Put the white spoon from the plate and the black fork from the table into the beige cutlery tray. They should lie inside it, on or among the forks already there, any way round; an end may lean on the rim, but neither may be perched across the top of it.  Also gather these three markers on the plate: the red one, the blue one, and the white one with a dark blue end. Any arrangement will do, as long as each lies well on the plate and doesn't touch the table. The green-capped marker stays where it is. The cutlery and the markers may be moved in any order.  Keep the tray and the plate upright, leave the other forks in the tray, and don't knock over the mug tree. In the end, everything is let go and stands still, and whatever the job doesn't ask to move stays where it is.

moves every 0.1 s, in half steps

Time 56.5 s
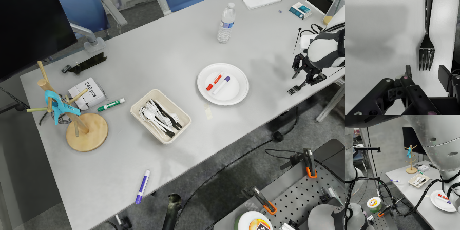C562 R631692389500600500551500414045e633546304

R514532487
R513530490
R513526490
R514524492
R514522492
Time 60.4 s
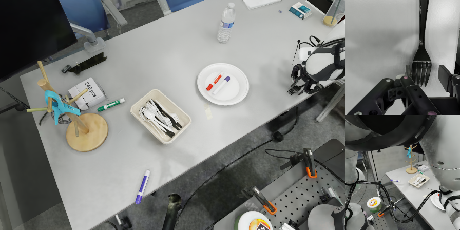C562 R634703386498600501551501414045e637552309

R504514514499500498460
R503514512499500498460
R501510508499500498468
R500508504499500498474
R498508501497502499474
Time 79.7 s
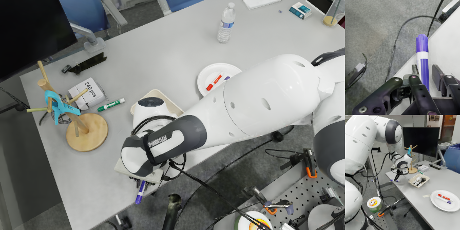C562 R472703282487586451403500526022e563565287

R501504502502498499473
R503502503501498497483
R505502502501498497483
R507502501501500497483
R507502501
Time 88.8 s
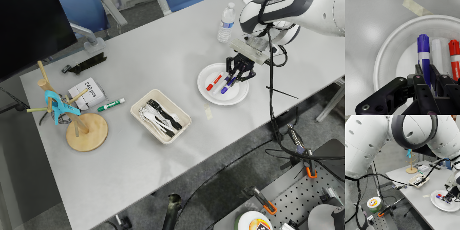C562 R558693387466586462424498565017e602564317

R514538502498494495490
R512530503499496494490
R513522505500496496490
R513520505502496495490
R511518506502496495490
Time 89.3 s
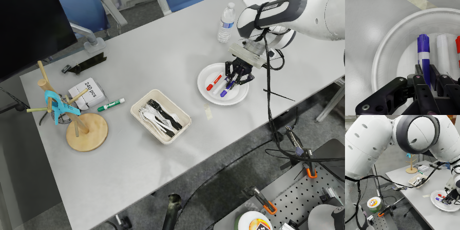C562 R559699386467586460423500564017e601568319

R511520506503496497490
R511522506503496497490
R511518506503498497514
R510512507503498497513
R510506507503498497513
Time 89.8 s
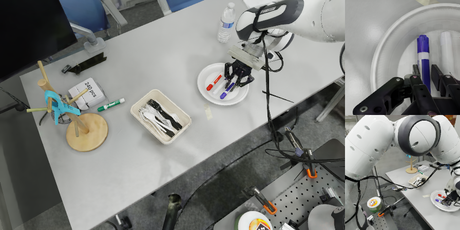C562 R559701386467586460423500564027e601570320

R508504508503498497506
R510502507
R510504507
R509504505
R510504502
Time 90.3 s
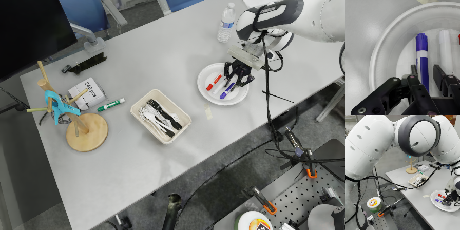C562 R559702387468586461423500564030e601570320

R509502500
R507502501
R504500500
hold
hold
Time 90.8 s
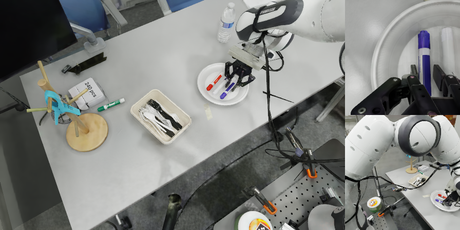C562 R560702387469587461422500563030e601569320

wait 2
R499460498
R501420497
R504378485500500500514
R510346469497500499514
R517336449496502500527
R520338432495502498517
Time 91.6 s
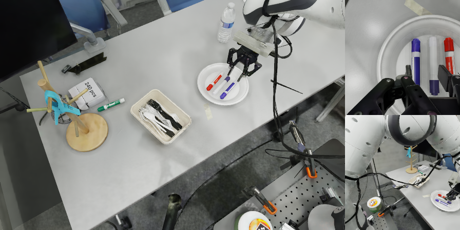C562 R561683389468587463422498562048e603561315

R517386434495502498516
R511430441494502496508
R506468449494502496500
R505490456492502497500
R504494463492502497500
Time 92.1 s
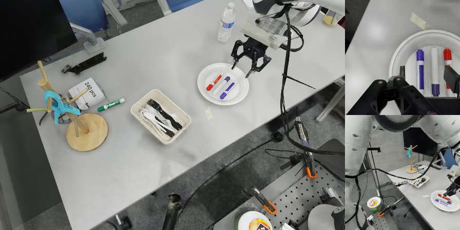C562 R562673384469587462422499563060e605552308

R502492471495502498500
R500488476
R499486483
R498486490
R498492496
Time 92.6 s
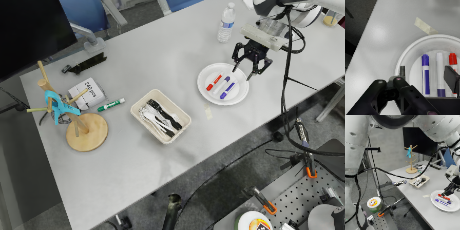C562 R563672381469587461422501563060e605551307

hold
R499504503
R499506503
R497504503
R498504505
R498504505
R498504505
R498504505
R498504505
R498504505
R498504505
R498504505
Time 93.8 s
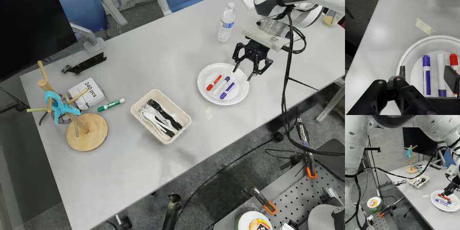C562 R563672380469587461422501563060e605550306

R498502505
R496500506
R496500506
R498500505
hold
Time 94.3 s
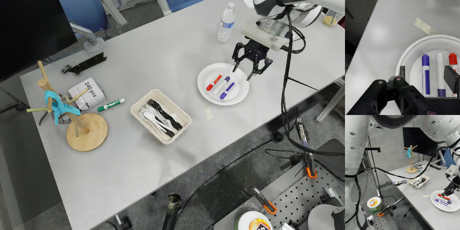C562 R563672381469587461422501563060e605550306

hold
hold
hold
hold
hold
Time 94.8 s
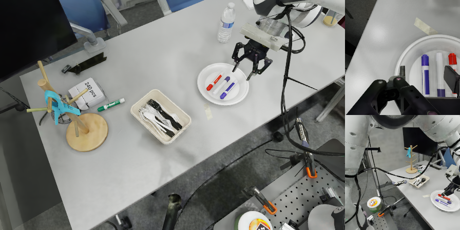C562 R563672381469587461423501563060e605551307

done
